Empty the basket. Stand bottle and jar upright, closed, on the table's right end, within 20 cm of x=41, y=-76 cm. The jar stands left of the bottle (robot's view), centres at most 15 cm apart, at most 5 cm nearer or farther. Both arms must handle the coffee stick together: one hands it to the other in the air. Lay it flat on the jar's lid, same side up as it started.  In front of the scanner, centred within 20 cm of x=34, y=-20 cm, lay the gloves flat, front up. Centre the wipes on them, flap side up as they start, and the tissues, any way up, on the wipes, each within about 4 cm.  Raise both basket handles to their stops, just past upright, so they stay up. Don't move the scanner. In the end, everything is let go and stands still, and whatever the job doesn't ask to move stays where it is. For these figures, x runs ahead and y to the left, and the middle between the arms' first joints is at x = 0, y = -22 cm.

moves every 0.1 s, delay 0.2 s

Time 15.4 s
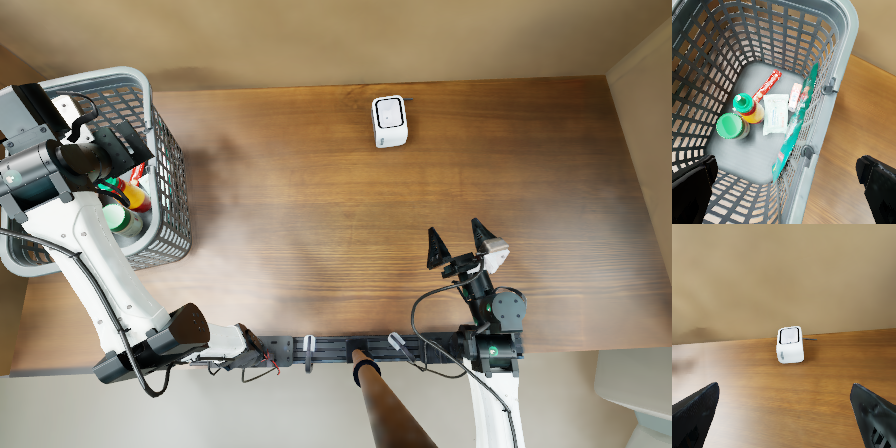C573 R556676307474502596595519526102 L394637327470581550585499552102

L496498502
L497499501
hold
hold
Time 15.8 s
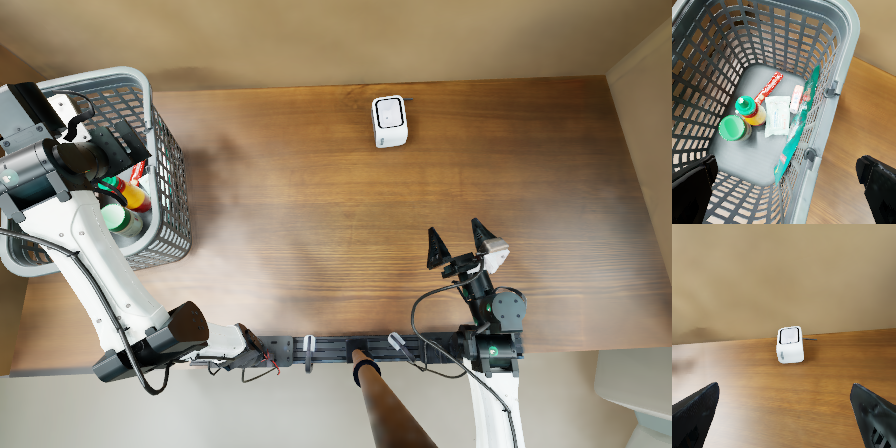C573 R556676307474502596595519526102 L393636327469581551585500552102

hold
hold
hold
L489510502498503499483
L479520504496505498483
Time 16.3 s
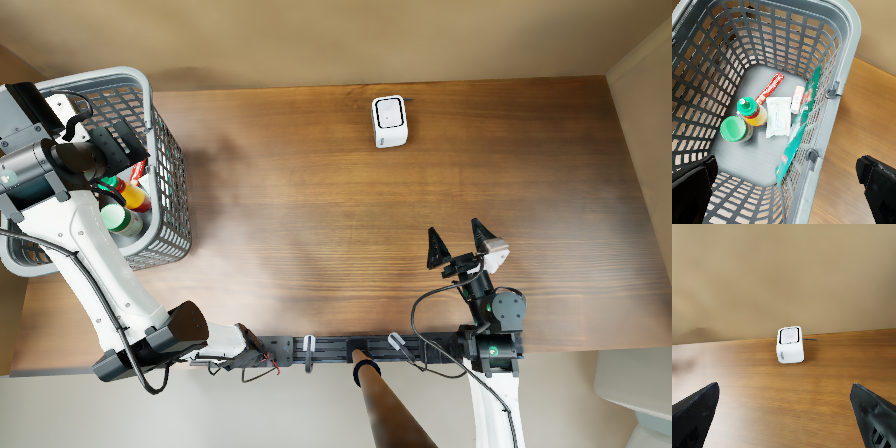C573 R556676307474502596595519526102 L392636327469580551585501552102

L472529506495508498492
L483522507496508498500
L486525506495509497500
L484529507495510496500
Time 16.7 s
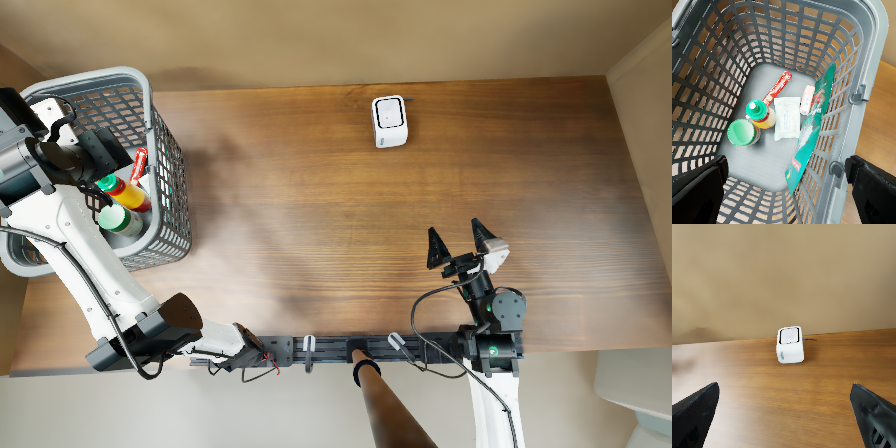C573 R556676307474502596595519526102 L384641327470582548586502551085

L478535507494510496500
L486525507496509497500
L487524507496510497500
L485524508497510497500
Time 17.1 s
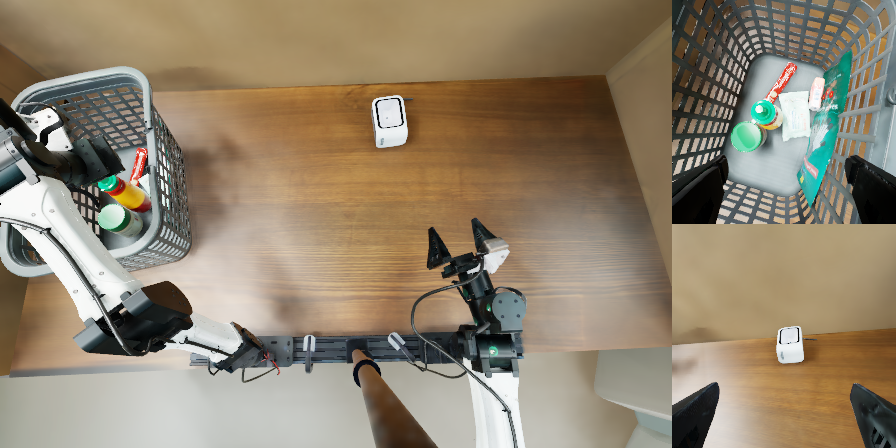C573 R556676307474502596595519526102 L376650328476587544589502545085

L480528508496510497500
L486523507497508497500
L490518507497508498500
L493513506498507498500
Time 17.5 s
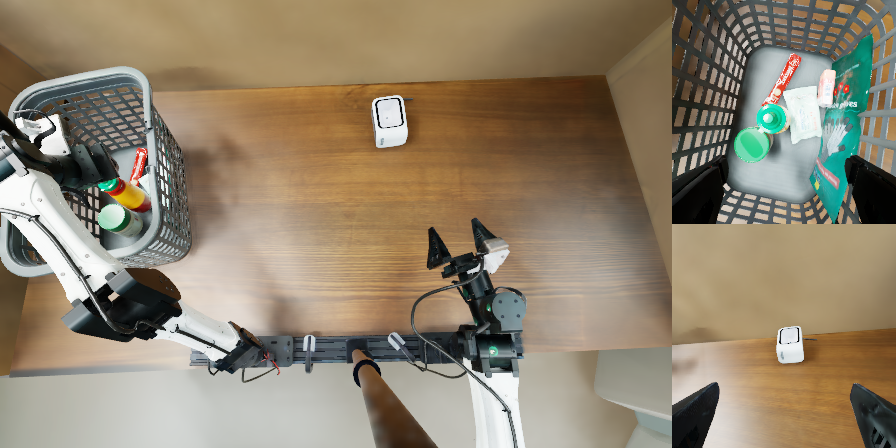C573 R556676307474502596595519526102 L369659330482589541593501538085

L492513505499506499500
L493514504499505498500
L495512504499505498500
L496510505499504498500
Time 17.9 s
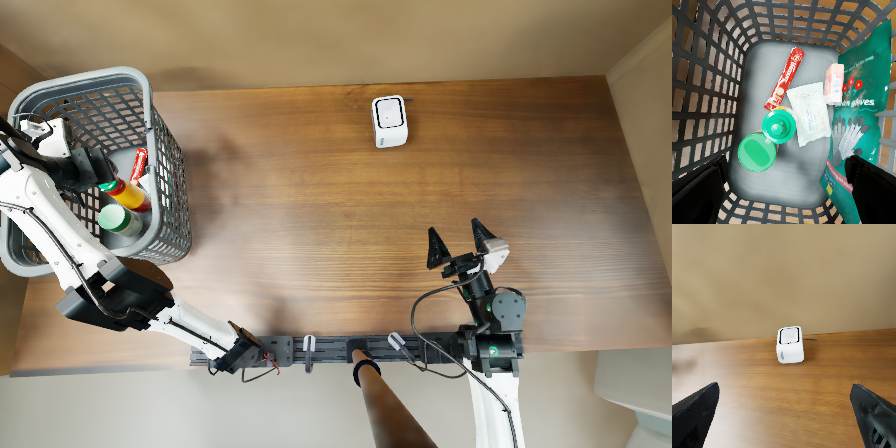C573 R556676307474502596595519526102 L365665331486591538595501532085

L498508504499504498500
L498508503499503498500
L498507503500503498500
L497508503500503498500
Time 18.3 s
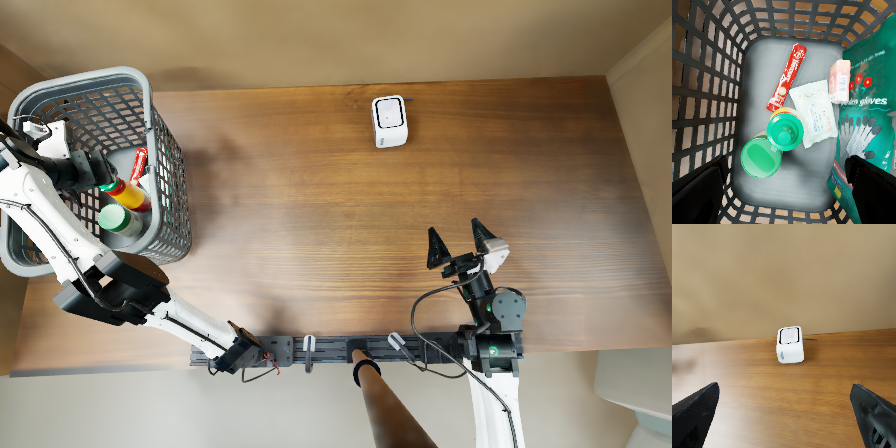C573 R556676307474502596595519526102 L363667332487592537596501529085

L499506503500503498500
L502504502
L503502502
L503501502
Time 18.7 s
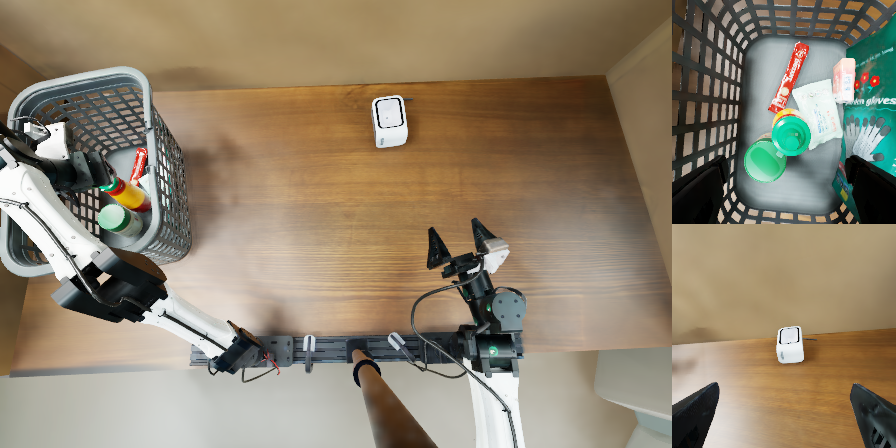C573 R556676307474502596595519526102 L362669332488592537596501527085

L503501502
L503502502
L503502501
L502502501
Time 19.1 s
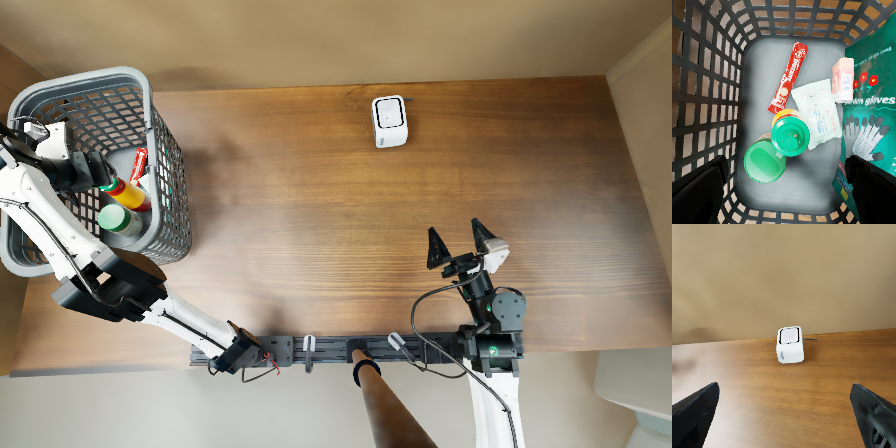C573 R556676307474502596595519526102 L362669332489592537596501527085

L502502500
L501502500
L501502500
hold
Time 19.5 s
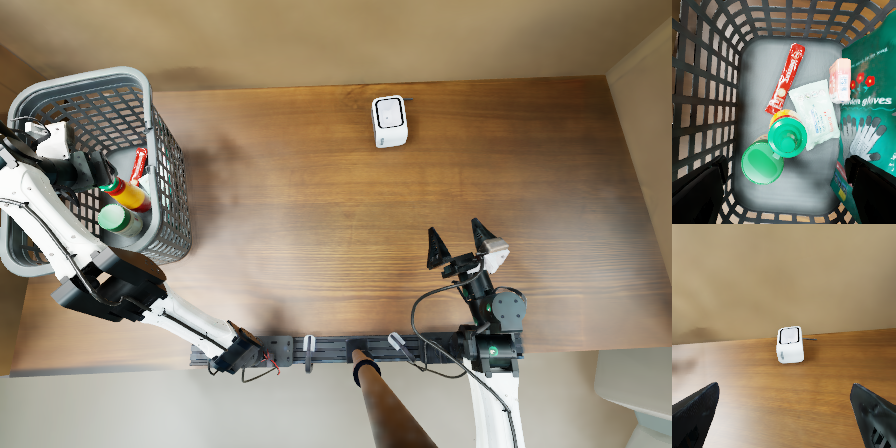C573 R556676307474502596595519526102 L362669333490592538596500526085

hold
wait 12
L499512502
L499524505
L500528505
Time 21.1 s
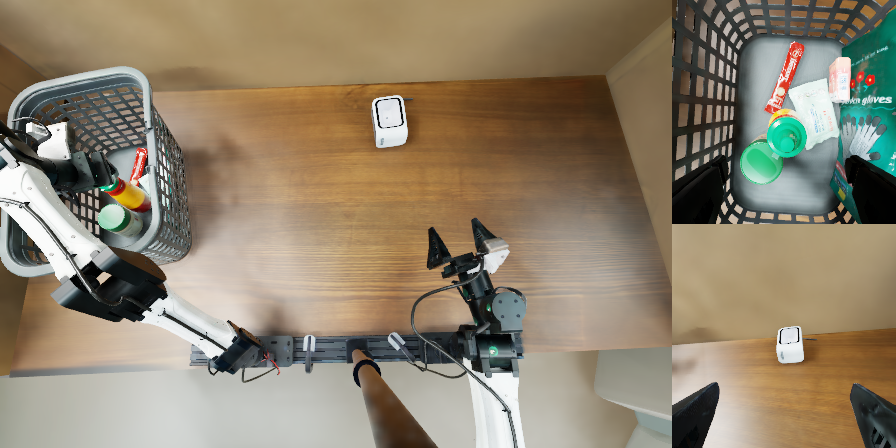C573 R556676307474502596595519526102 L362671333490592537596500526085

L501519504
L501510503501499502500
L501499502502498502500
L501496502502498502500
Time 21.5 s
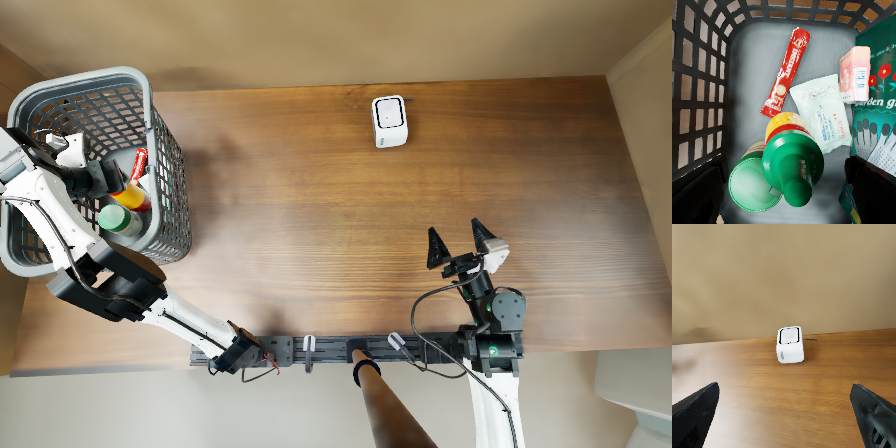C573 R556676307474502596595519526102 L361684334492593535596498526085

L500495503502498503500
L501496503502499503500
L501495503502499503500
L501494503502499503500
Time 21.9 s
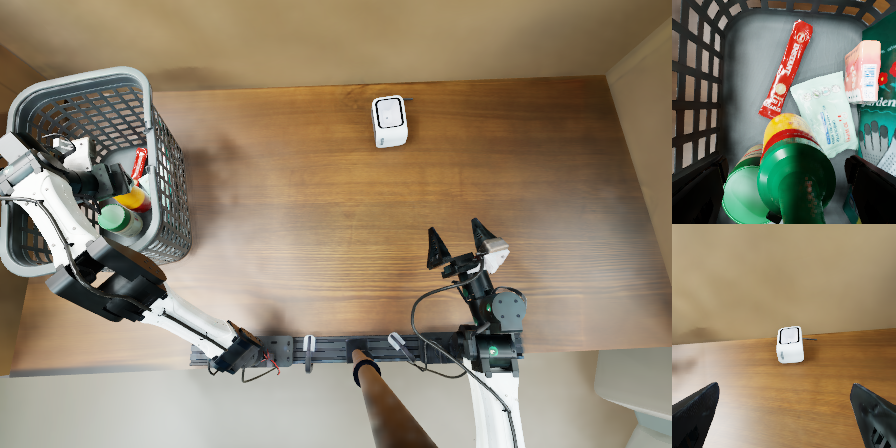C573 R556676307474502596595519526102 L361688334492593535596498527085

L501494503502499503500
L501494504502499503500
L501492503502499503500
L502492502
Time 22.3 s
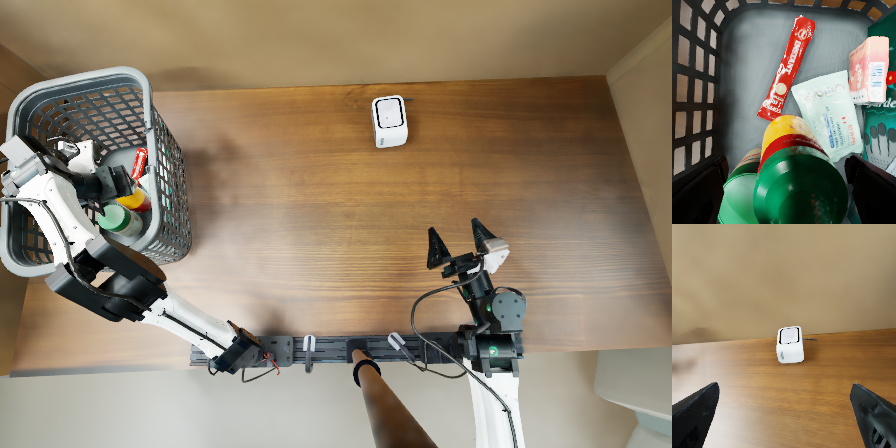C573 R556676307474502596595519526102 L360690335492593536596498527085

L503492501
L504492501
L503492501
L504492501
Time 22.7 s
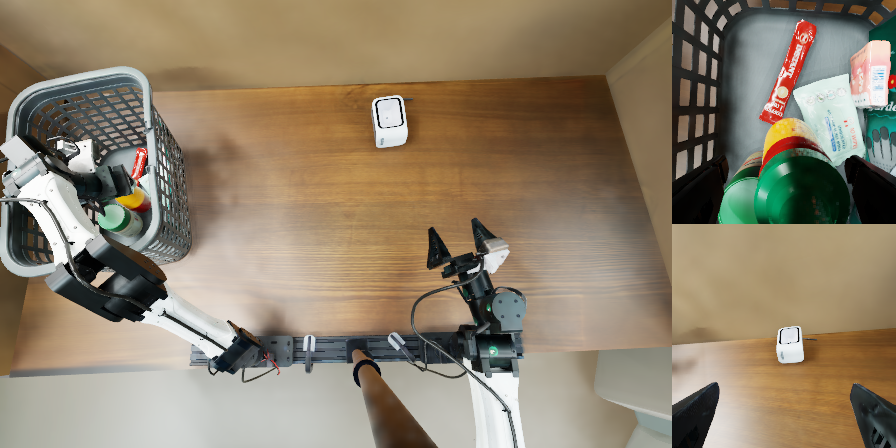C573 R556676307474502596595519526102 L360690335491593536596499527085

L503492501
L501492501
L499492500
L499493500
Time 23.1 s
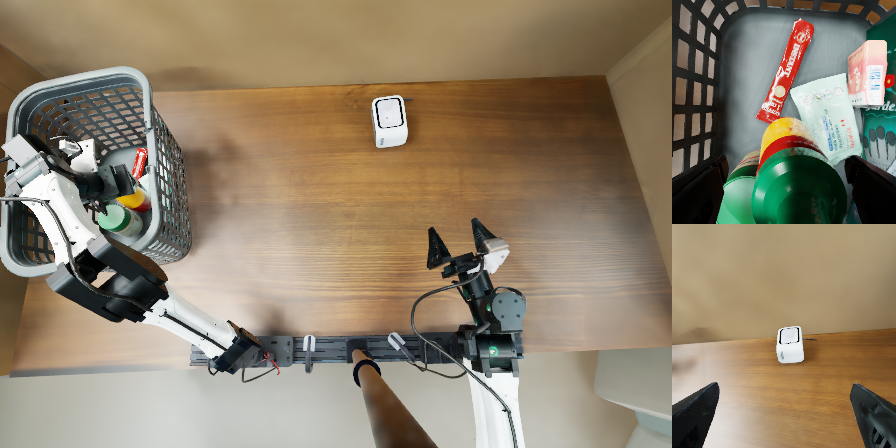C573 R556676307474502596595519526102 L361690335491593536596499527085

L499493500
L499494500
L499496500
L499498500
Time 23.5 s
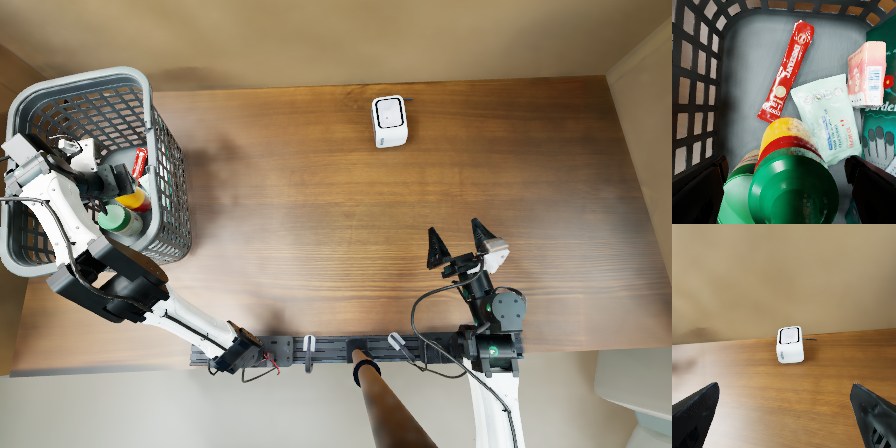C573 R556676307474502596595519526102 L361689335490593536596500527085

hold
hold
hold
R500500500500500500483 L499500500500500500460
R500500500500500500483 L500500500500500500460
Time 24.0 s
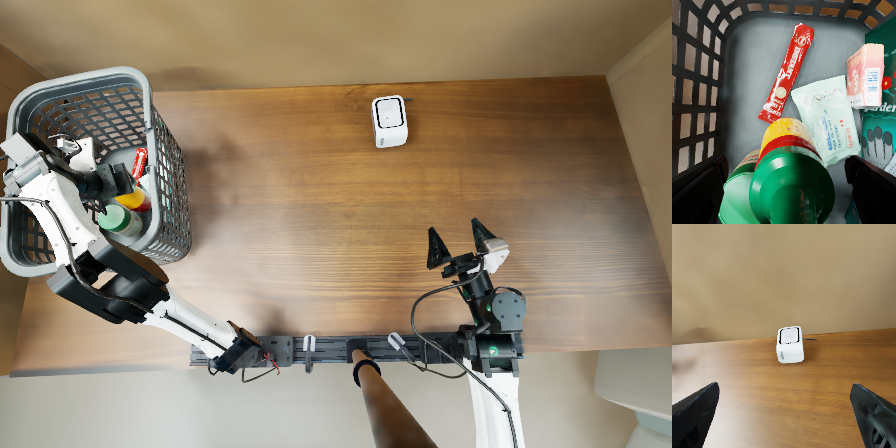C573 R556676307474502596595519526102 L361688335490593537596500527085

R500500500500500500492 L500500500500500500460
L499500500500500500460
L499500500500500500460
L499500500500500500460
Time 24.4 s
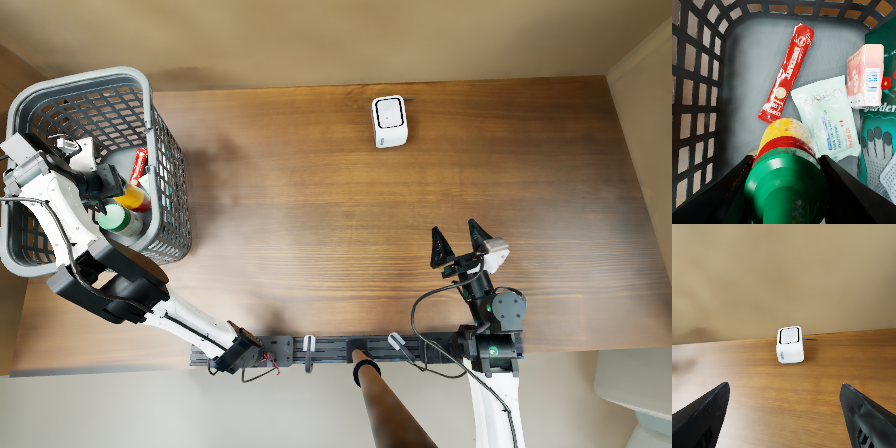C573 R556676307474502596595519526086 L361688335490592537596500527043

L499500500500500500460
R492499503500495498500 L496488501
R484497506499491497500 L493476502
R480501507498489496500 L496462506503501502490
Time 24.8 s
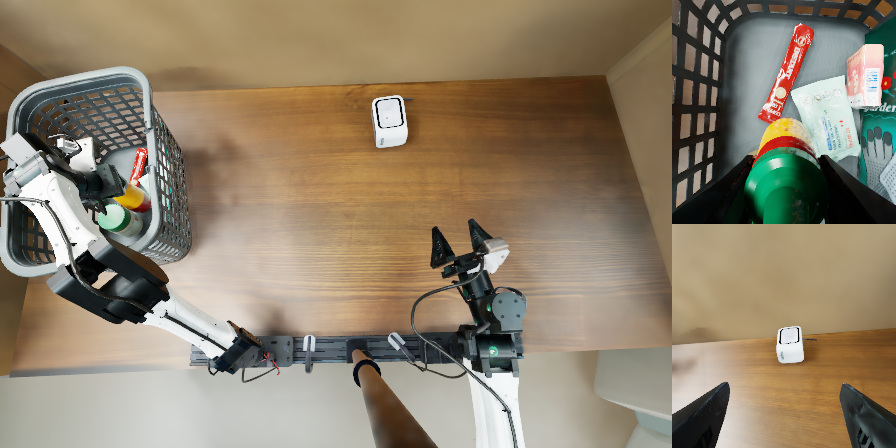C573 R556676308473501596595519526086 L362688335490593536596500527043

R480500506498488495500 L499458512506503504490
R480494504501488495500 L506460511506504503490
R484492502501490496500 L505470509505503502490
R483489502503490496500 L509467508507505503490
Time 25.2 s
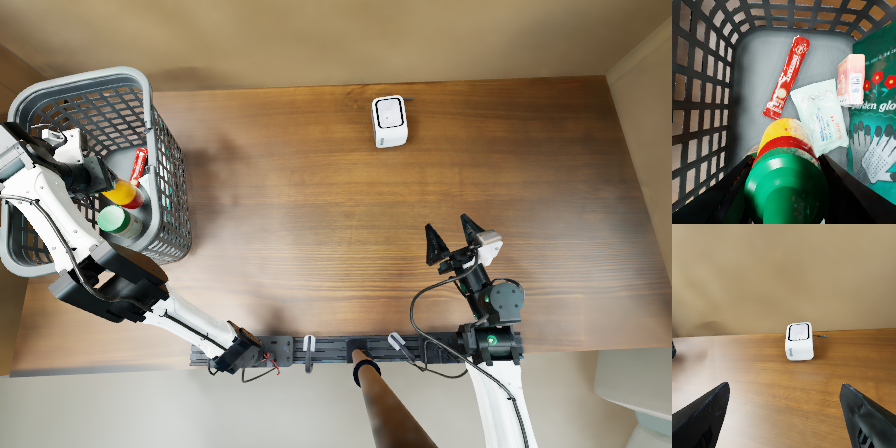C573 R552678310466505594593519533086 L362677334489592536596500528043

R482486503504489496500 L515462503507507504490
R480488505503488495500 L519451500509508505490
R484490503503491495500 L516449502510508507490
R483490503504490495500 L517442501512509508490
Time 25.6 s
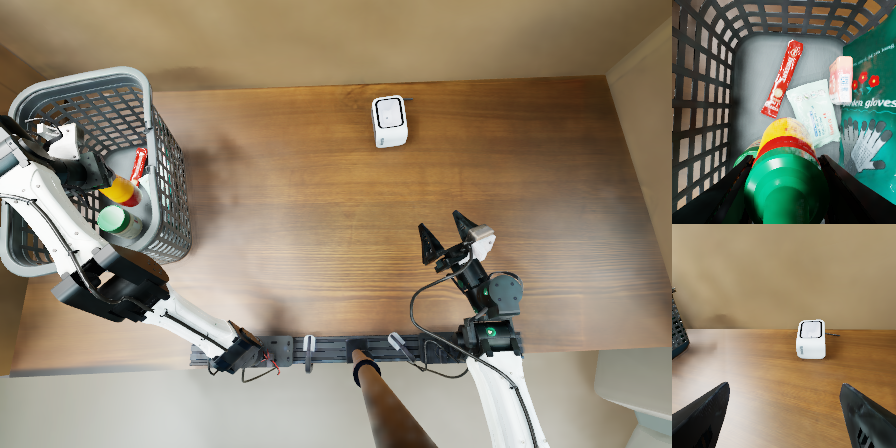C573 R548678312457507590590517541086 L365672334490592537597501525043

R482488504505490496500 L519443498512509508490
R480491505503489495500 L523443495512510508490
R484491503503491496500 L519452498511509507490
R484489503504490496500 L521453497510510507490
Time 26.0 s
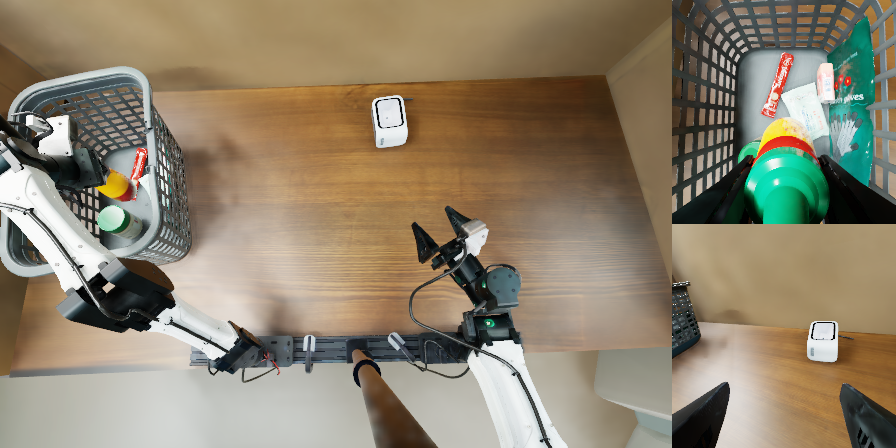C573 R544678313451508587587515547086 L368660332486589543598505521043

R483488504505489496500 L523455495509510507490
R480489506504488496500 L524451494510511508490
R483491504504490496500 L520454497511510507490
R483490503504490496500 L521450496512510508490
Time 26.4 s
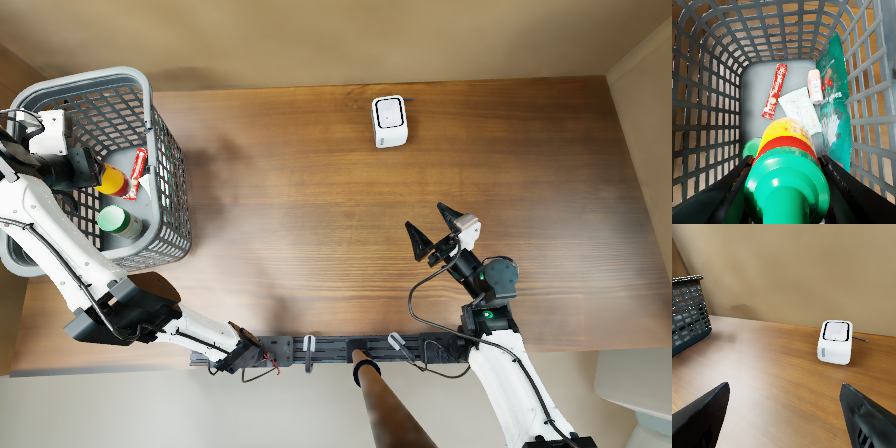C573 R540678314445509583583513554086 L373650329485586548598509516043

R482489504505490496500 L524450495512511508490
R480489505505488496500 L527448493512512509490
R484490504505491496500 L523454496511510508490
R484491503505490496500 L526454496512511508490
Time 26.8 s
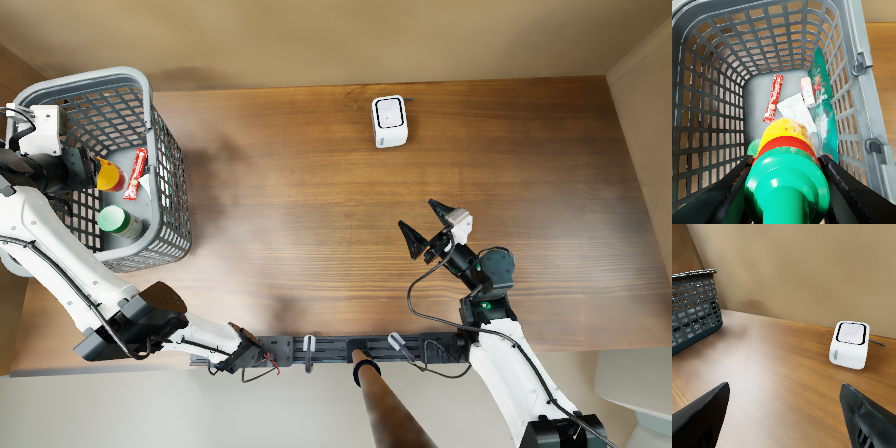C573 R536678316437511577578511562086 L379638325483581556599514510043

R482490504505489496500 L529455495511512508490
R480488505506488496500 L533453494511513509490
R484489504506490497500 L527459497511511508490
R484492503505490497500 L532463498510512507490
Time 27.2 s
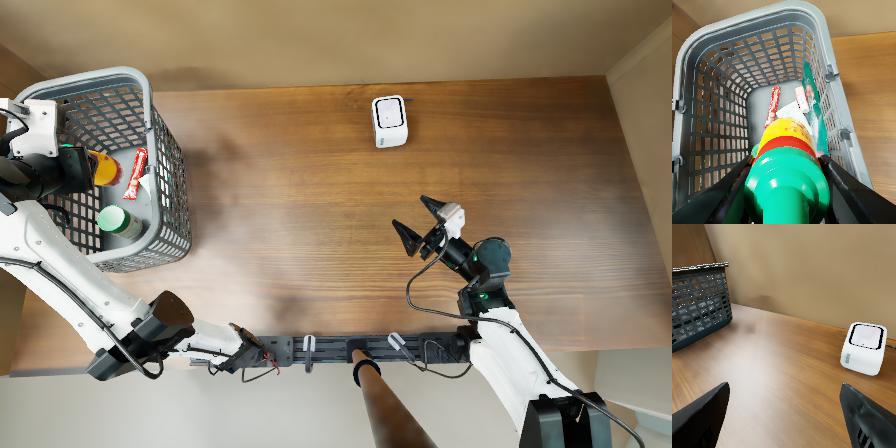C573 R532678317432513572573509567086 L385630322482577561598519505043

R482490504505489497500 L539468499509513506490
R480490505505488496500 L546469500508515506490
R484490503506490497500 L536473500508512504490
R484491503506490497500 L537482501505512503490
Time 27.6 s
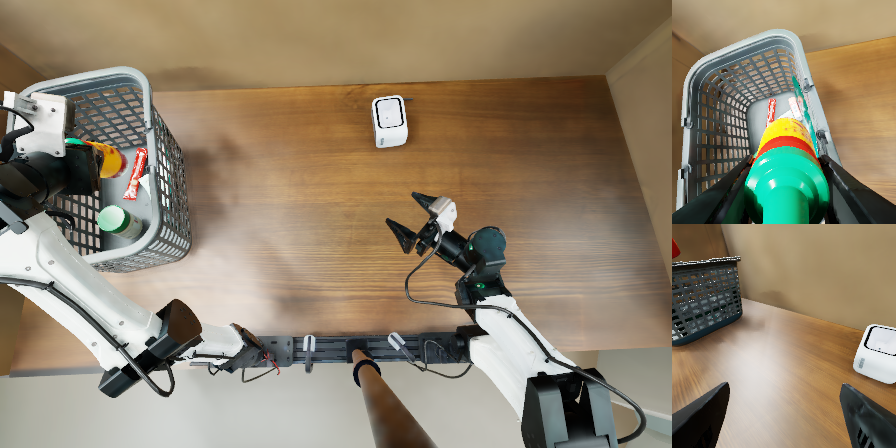C573 R528678319426515565567508574086 L396621321484572568597525496043

R482493503505489497500 L540489504503513502490
R480492505505488497500 L547495505501515502490
R484491503506490497500 L535497502500512502490
R483492503506490497500 L531505502498511501490
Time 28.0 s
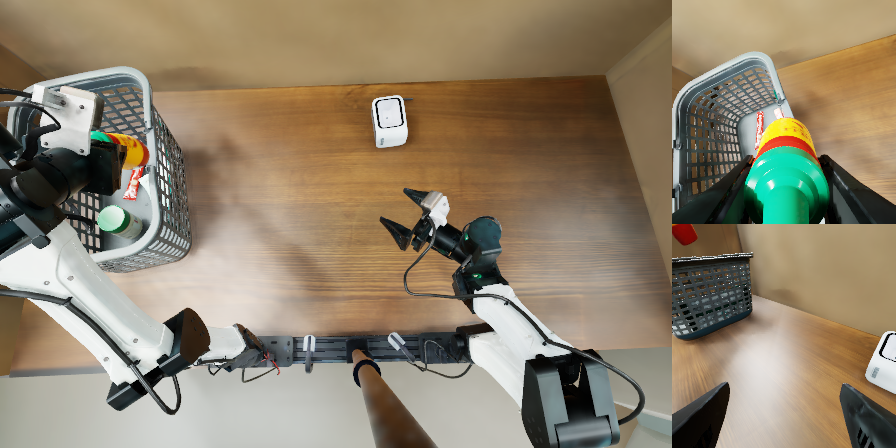C573 R525679320422516560562506578086 L407618322491570571595527486043

R482493503505489497500 L532512504496512501490
R480494504504488497500 L538517505494515500490
R484495502504491497500 L528511504497511501490
R484495502504490497500 L527512502497511501490
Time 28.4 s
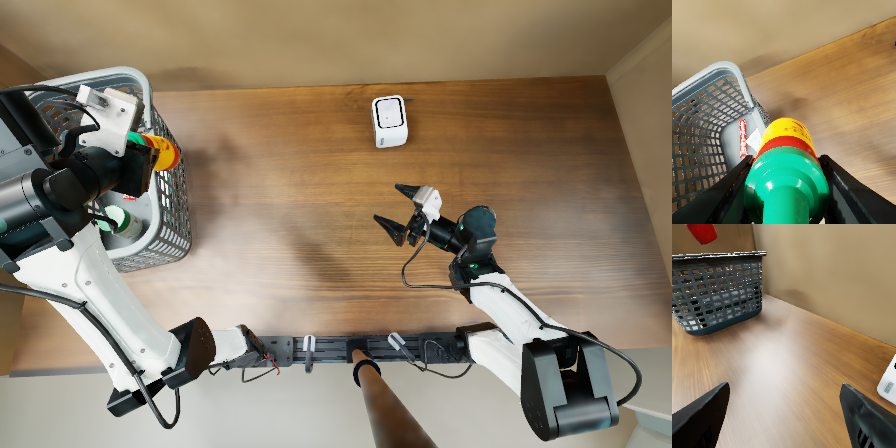C573 R521678321417517554555504583086 L418621323500573568593525473043

R482496503504489497500 L531515502496513501490
R480496505504488497500 L536516504495516501490
R479496504505487497500 L537519505495517500490
R479496504505487497500 L537522505495517500490
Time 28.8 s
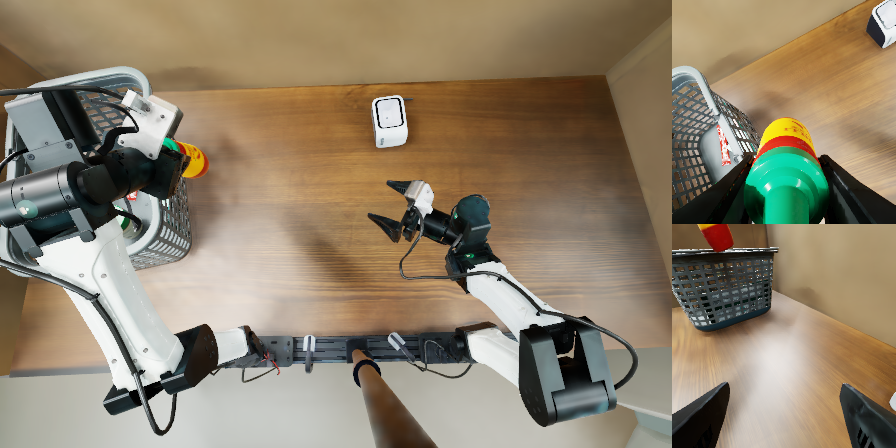C573 R516678323413519546547502588086 L430627323510578561588522458043

R479496503505486497500 L537524505495517500490
R480496503504486497500 L538522505496517500490
R480495502505486497500 L539520504497517500490
R479495502505487497500 L539521504497517499490
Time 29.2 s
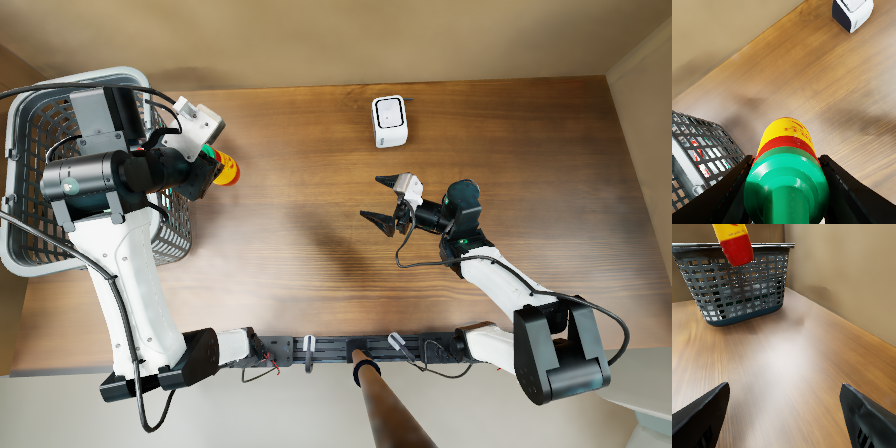C573 R512678325410521538539501592086 L440636324518583553581517444043

R483495501506489498500 L528513503499513499490
R484496501505489499500 L528514502499513498490
R484497502504489498500 L533517504499515498490
R481497502504488498500 L541522503497518497490
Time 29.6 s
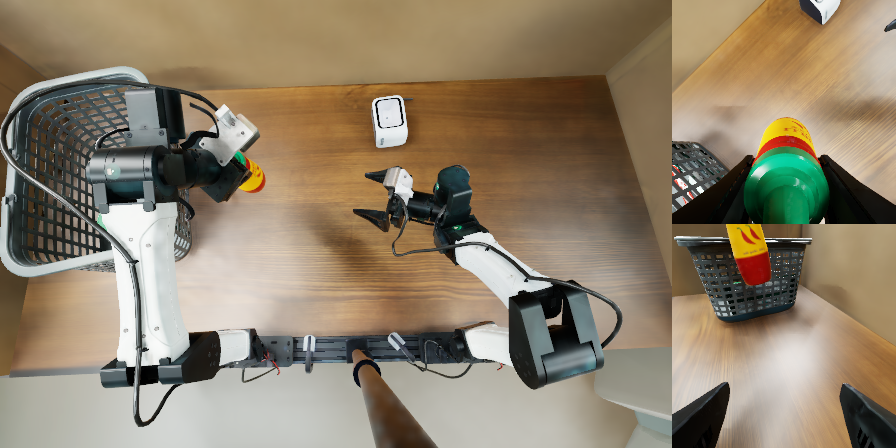C573 R507678327407523529529498596086 L450643326525586545572515432043

R484495501505489499500 L533516502498515497490
R484496501505489499500 L533518504497515497490
R483497502505488499500 L535524506497516497490
R481497503505488499500 L540529506495517497490
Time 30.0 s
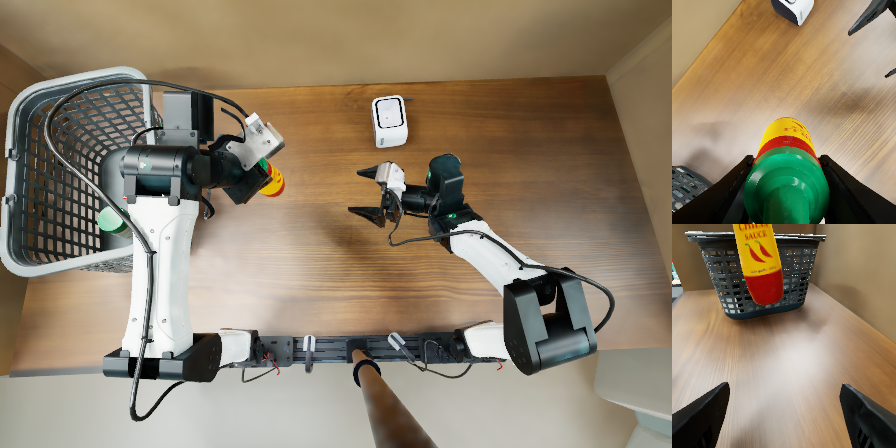C573 R504678328406525522522498598086 L459648326530587540563513424043

R484496501505489499500 L533526505495514497490
R486496500505490500500 L530522504496513497490
R487496500505491500500 L527518504497512497490
R487497500504491500500 L526518504497512496490
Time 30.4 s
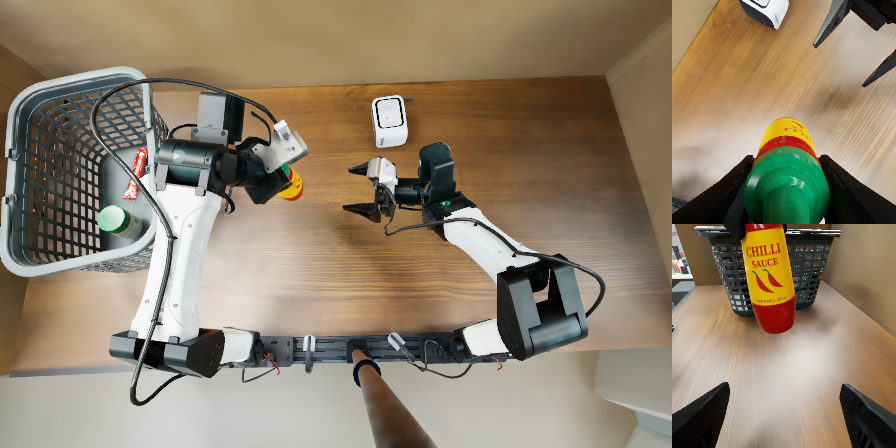C573 R500678329405528514514498599086 L468655327535588533553511416043

R488498500504492500500 L524518503496511496490
R489497500504493500500 L521516503496509497490
R490497499503493500500 L520513502497508497490
R491497499503494501500 L518512503498508497490
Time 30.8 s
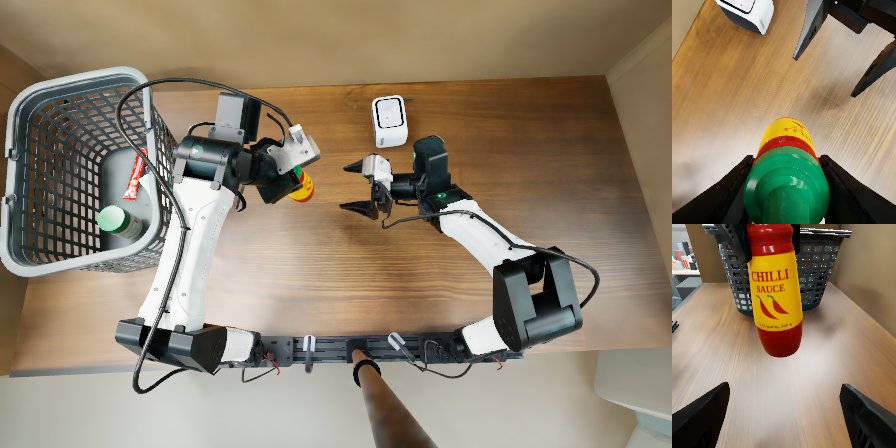C573 R498678330405529509509496600086 L473659328538588528545509411043

R491497499503494501500 L517512502497508496490
R491498499503494501500 L517512502497507497490
R491498499503494501500 L518513502497507497490
R492498499502495501500 L516511501497507497490
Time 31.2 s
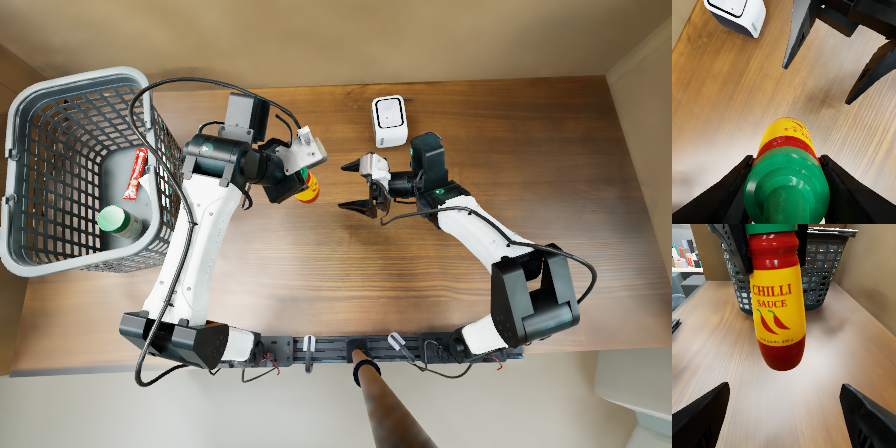C573 R497678330405529507507496600086 L476660328539588527542509410043

R493499498502495501500 L512509501497506497490
R493498498502496501500 L510508501497505497490
R494498498502496501500 L510507501497504497490
R494498498501496501500 L510506501497504496490
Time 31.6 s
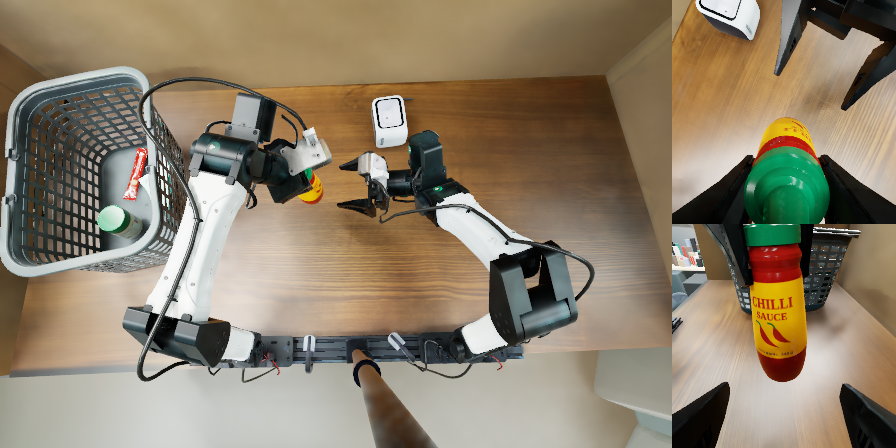C573 R496678330405529506505495600086 L477662328540588526540508409043

R495499498501497501500 L510506501497504496490
R497499499 L508505501498503497490
L505501501500502498490
L503499500
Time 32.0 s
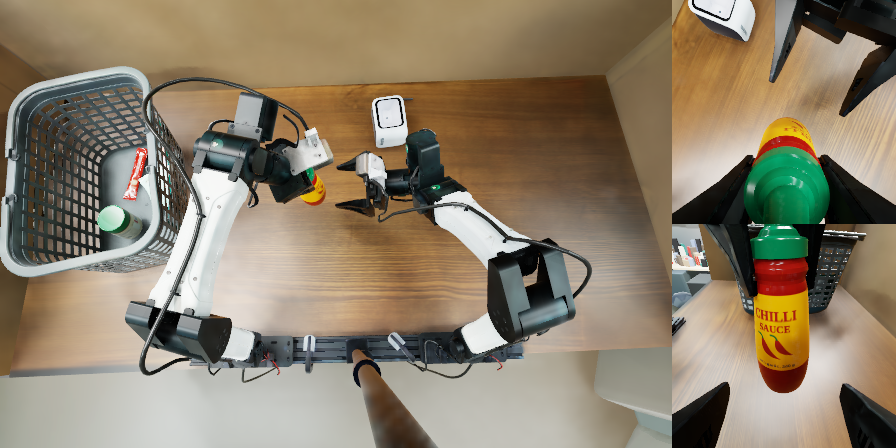C573 R495678330404529504502494600086 L479663328542588523539506408043

hold
hold
hold
hold
